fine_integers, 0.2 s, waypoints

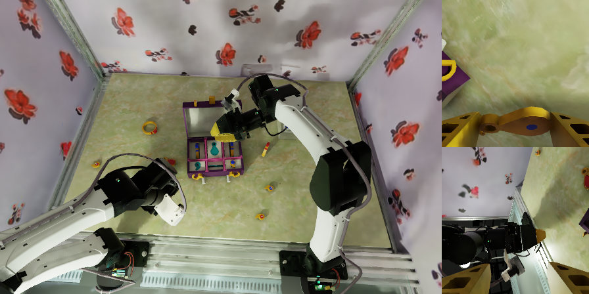R 317 9 219, -33 89 -31, 24 -24 -94, 41. L 166 156 84, 25 -16 -95, -75 60 -30, 53. Camera -21 -15 784, 47 2 -88, 6 -100 1
31725,896,21878,-18289,-4621,1400,4130,16618,15645,8357,-12869,26603,-3830,5313

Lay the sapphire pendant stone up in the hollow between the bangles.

31334,897,23014,-18008,-4694,1387,4190,19359,11965,14011,-16469,24830,-9092,4842
